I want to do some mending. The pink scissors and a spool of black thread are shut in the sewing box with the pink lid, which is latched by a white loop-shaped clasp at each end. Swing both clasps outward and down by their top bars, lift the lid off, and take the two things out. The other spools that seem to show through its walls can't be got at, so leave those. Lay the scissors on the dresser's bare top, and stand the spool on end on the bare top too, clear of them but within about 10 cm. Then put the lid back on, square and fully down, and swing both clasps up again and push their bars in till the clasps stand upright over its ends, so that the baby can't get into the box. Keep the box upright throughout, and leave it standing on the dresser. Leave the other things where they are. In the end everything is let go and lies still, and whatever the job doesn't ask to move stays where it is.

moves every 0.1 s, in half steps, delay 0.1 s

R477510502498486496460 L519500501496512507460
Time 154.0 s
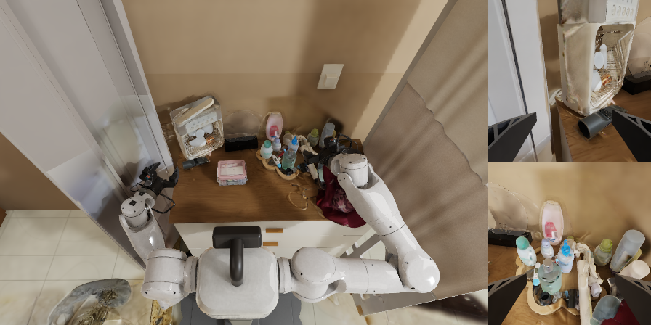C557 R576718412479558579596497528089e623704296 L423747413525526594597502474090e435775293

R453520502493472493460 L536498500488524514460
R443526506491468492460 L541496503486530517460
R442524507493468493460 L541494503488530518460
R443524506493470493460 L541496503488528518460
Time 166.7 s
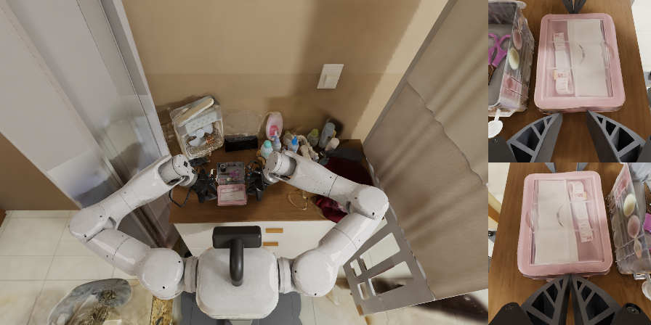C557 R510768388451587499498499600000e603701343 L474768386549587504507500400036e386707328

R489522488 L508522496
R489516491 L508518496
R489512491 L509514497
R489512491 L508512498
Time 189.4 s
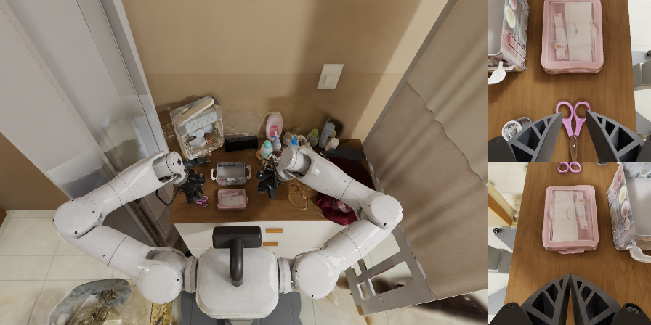C557 R520759386450587498495500600000e609697335 L461763383537593502506499400035e387683323

R486502503 L526490508501500488500
R489502502 L524494504501500488500
R490500501 L518494505502500489500
R492500502 L516494506503500492500
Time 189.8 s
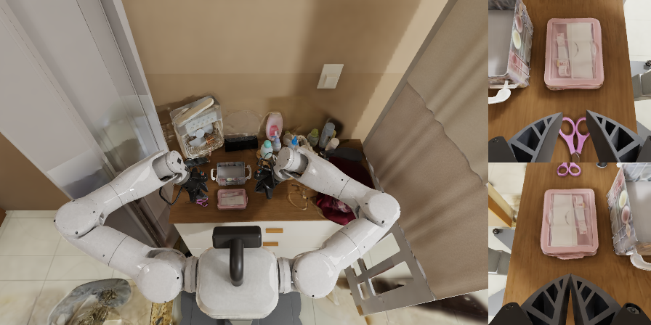C557 R518759386450587498495500600000e608697336 L466761384544590502505499400035e387685324

R492502502 L514494504502500494500
R493502503 L514494504
R494500501 L514494504502500494500
R494500501 L514494504502500494500
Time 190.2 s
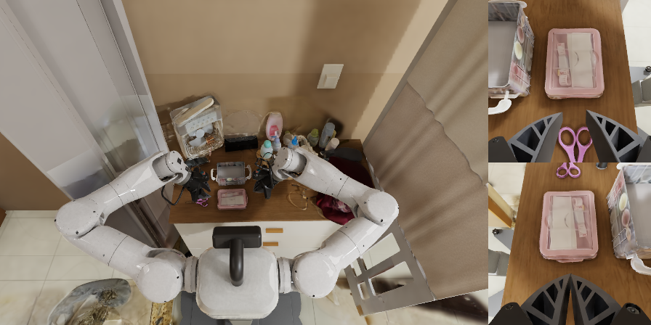C557 R517760386450587498495500600000e608698337 L469761384548588502505499400035e387686324

R494500501 L507496504
L504496505
L502496504
L502496504
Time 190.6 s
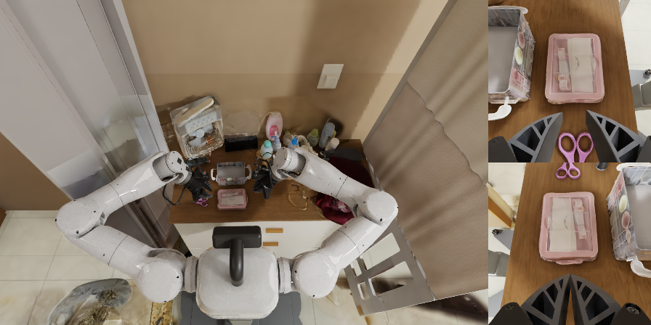C557 R516760387450587498495500600000e607698338 L470761385549587502505499400035e387686324

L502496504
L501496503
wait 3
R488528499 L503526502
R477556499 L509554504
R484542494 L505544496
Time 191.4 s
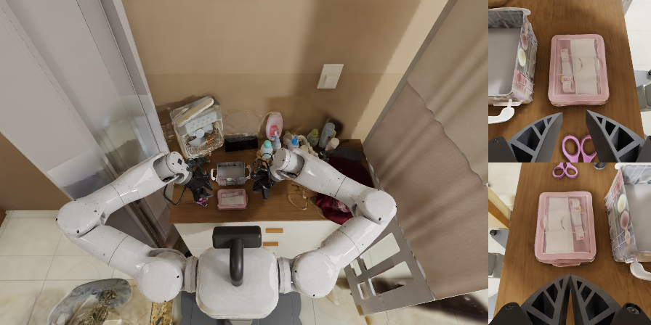C557 R514763387450587499496499600000e606699339 L471763386550587504506501400035e387687325

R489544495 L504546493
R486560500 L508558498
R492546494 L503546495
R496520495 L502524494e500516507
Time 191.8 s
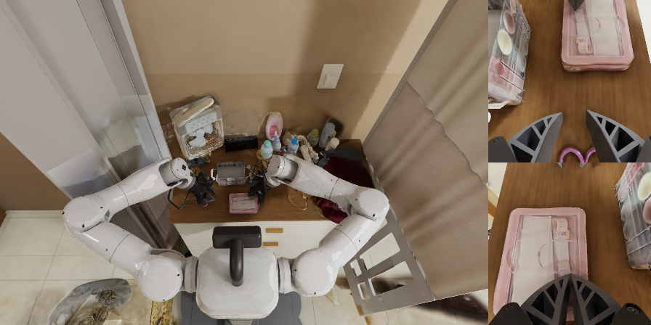C557 R512772387450587498496500600000e605702341 L472773386550587503506501400035e388689328

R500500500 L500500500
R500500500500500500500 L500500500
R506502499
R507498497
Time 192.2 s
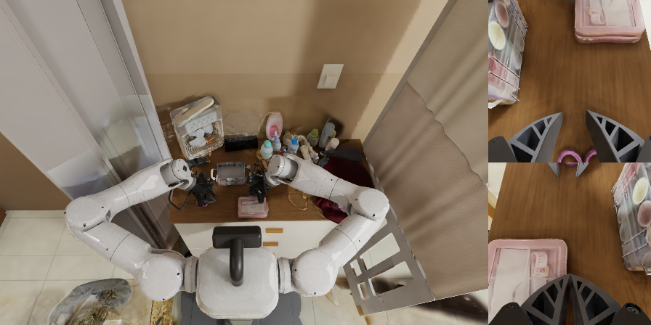C557 R511772388449586499496499600000e605702341 L472774386550587503506500400035e388691329

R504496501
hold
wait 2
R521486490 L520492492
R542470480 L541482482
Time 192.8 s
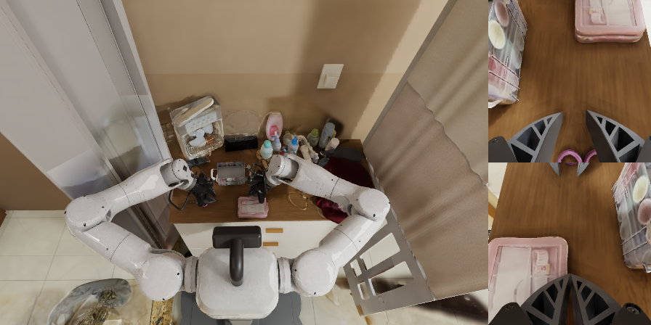C557 R512771387450586499496499600000e606702340 L473774386549587503506500400035e388691329

R554476476 L553480475
R558490474500504500500 L554484476503504499500
R537498481 L532492485
R530500484 L527498484
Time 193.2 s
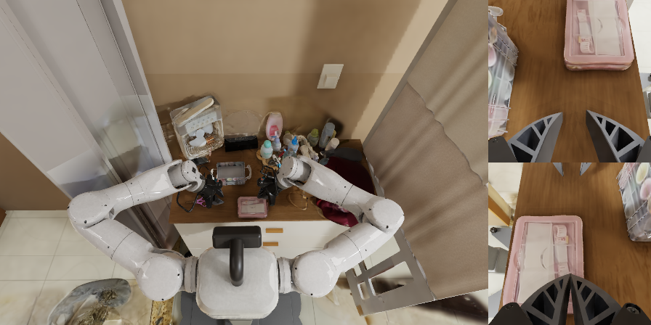C557 R522767383450586499497499600000e612701331 L482771382550587503505501400035e390690332

R535504480 L532498485
R538504482 L535498480
R522502488 L521500487
R517504492 L517500489e503510509
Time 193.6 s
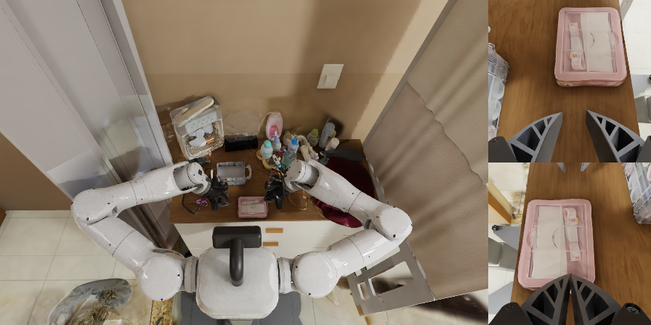C557 R529768379450587499498499600000e616702325 L488770379550587503505501400035e392689334

R518508491 L517500489e503510509
R517508492 L518502488498504499500
R513506492 L514502490
R512506493498502499500 L512500493
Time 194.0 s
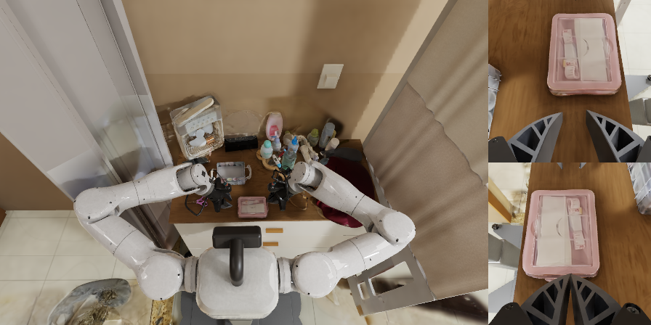C557 R532769378450586500498499600000e617702322 L491770378550587502504501400035e393690336

R512506493 L511500495
R512506493 L512500493
R511506495 L512500493
R508504496 L509500494
